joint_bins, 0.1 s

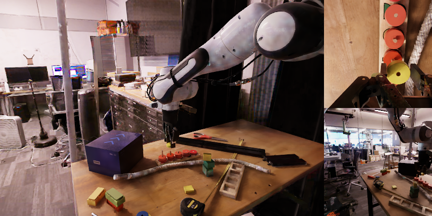R joints -9 35 1 -90 -1 124 -76, 691 -91 90, -1 1 -100, -93 36 1, 36. Camera 133 471 469, 71 -66 -26, -68 -73 -3

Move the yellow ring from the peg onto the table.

129 120 128 116 128 132 129 1
